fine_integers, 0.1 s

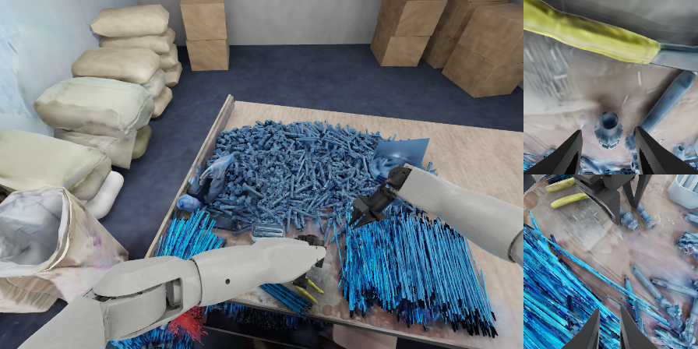R 595 -239 126, -28 55 -79, 89 46 0, 15. L 540 -91 29, 36 -12 -92, 33 94 1, 42. Base. Camera 156 63 873, 66 0 -75, 0 -100 0
59492,-23888,12622,-13164,-21712,-4593,1542,54037,-9074,2853,4614,27155,-788,4198,0,0,0

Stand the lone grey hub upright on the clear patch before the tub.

59498,-23902,12624,-13171,-21714,-4593,1565,53786,-9223,2315,4609,27244,-887,4173,-1,-12,7
